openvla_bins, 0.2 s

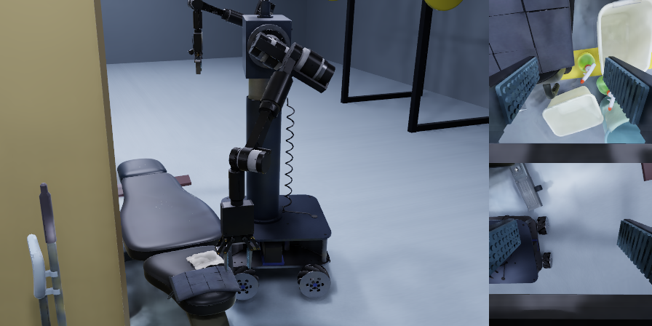R -239 -474 2705, -1 94 34, -2 -34 94, 84. L -21 310 1556, 0 94 34, 98 -8 20, 61. Base. Camera 888, 0 -94 -34

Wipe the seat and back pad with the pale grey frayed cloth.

128 128 128 128 128 128 255 124 104 126 120 156 137 192 128 128 128
